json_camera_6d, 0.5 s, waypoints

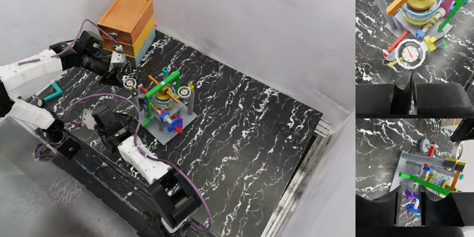R -188 7 1074, -20 -29 94, 25 -94 -24, 30. L -215 -131 1150, 78 37 50, -4 83 -56, 0. Camera 1105, 1 -53 -85
{"right": {"position": [-0.188, 0.007, 1.074], "rotation": [-0.947, -0.184, -0.262, 0.248, -0.940, -0.235], "gripper": 0.030}, "left": {"position": [-0.215, -0.131, 1.150], "rotation": [0.619, -0.418, -0.665, -0.038, 0.830, -0.556], "gripper": 0.000}}

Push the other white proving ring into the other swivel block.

{"right": {"position": [-0.188, 0.008, 1.074], "rotation": [-0.947, -0.185, -0.262, 0.248, -0.940, -0.235], "gripper": 0.030}, "left": {"position": [-0.177, -0.158, 1.152], "rotation": [0.582, -0.396, -0.710, -0.076, 0.843, -0.532], "gripper": 0.000}}
